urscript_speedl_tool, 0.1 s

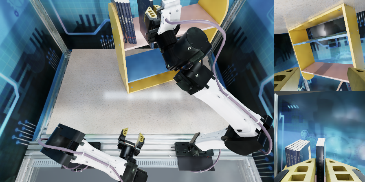R 46 253 433, -36 -33 87, 93 -9 35, 9. L -20 695 172, 25 29 93, -92 -24 32, 60. Camera 849, 0 86 50, 100 1 0

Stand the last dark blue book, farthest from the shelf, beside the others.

speedl(in_tool([-0.020, -0.012, 0.020, 0.00, 0.02, -0.01]), a=5) # right
rq_move(255) # right
speedl(in_tool([0.000, 0.000, 0.000, 0.00, 0.00, 0.00]), a=5) # left
rq_move(92) # left
